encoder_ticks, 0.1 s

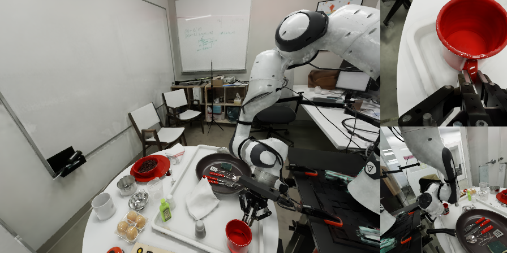R joints -42 57 29 -133 121 164 -29, 364 61 59, 29 54 -79, 88 -47 0, 13. Camera 418 462 681, 30 -84 -45, -95 -30 -9
1570,2699,2373,537,3429,3917,1716,13

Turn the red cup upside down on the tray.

1562,2694,2378,530,3423,3915,1720,0
